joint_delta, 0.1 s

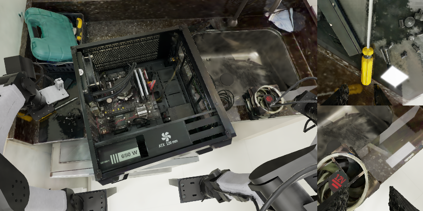R joints -62 89 69 -31 -16 -15, 234 -575 170, 53 -40 -75, -65 -76 -5, 43. L joints 10 99 69 -49 -11 69, 337 325 76, 15 21 -97, -83 -50 -24, 29. Camera 60 -2 739, 34 -12 -93, -13 -99 8

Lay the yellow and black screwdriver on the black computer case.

R500504501503502501501 L497509495500486510499
